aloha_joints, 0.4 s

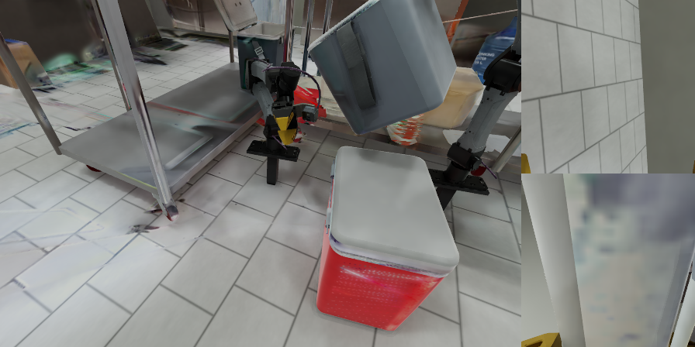R joints 128 92 143 -51 43 90, -119 1 778, 8 100 -1, 0 0 -100, 34. L joints -145 21 27 -28 19 -70, -215 247 380, -91 -23 -35, -39 13 91, 61. Camera -887 128 776, 75 22 -62, 28 -96 1
[-2.536, 0.364, 0.467, -0.489, 0.328, -1.220, 0.65, 2.241, 1.607, 2.491, -0.891, 0.755, 1.578, 0.37]

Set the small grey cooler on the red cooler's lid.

[-2.536, 0.364, 0.467, -0.489, 0.328, -1.220, 0.66, 2.409, 1.680, 2.481, -0.663, 0.812, 1.574, 0.00]
